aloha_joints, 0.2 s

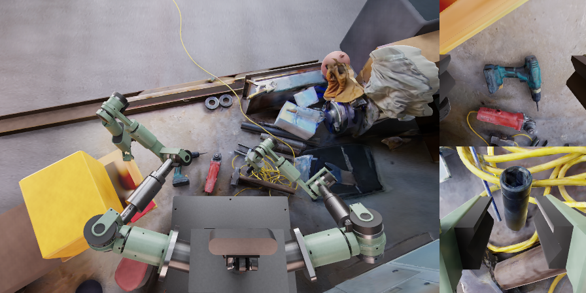R joints 136 -89 -121 -69 28 98 90, 424 -147 69, 8 -2 -100, -70 -71 -5, 31. L joints 10 108 -134 -102 81 141 -31, 405 465 409, 0 3 -100, 100 2 0, 75. Camera 2 56 1491, 36 0 -93, 1 -100 1
[0.175, 1.887, -2.346, -1.780, 1.420, 2.469, -0.535, 1.00, 2.371, -1.547, -2.120, -1.211, 0.486, 1.716, 1.578, 0.41]

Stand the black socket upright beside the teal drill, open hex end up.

[0.175, 1.887, -2.346, -1.780, 1.420, 2.469, -0.535, 1.00, 2.360, -1.545, -2.124, -1.212, 0.483, 1.698, 1.579, 0.43]
